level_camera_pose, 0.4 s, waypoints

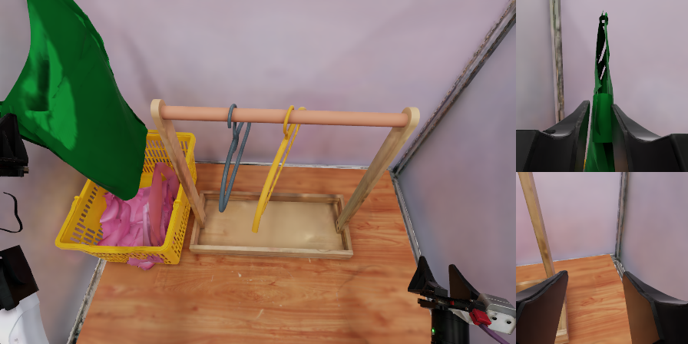R 379 569 160, 26 -20 94, 96 0 -27, 55. L -402 285 301, -3 -53 85, 100 -2 2, 23. Camera 949, 0 82 58, 100 0 0
R595642290526480594596500473055 L400571325497447585600498502023

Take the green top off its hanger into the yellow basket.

R595642290526480594596500473056 L402608335502471596600507500000
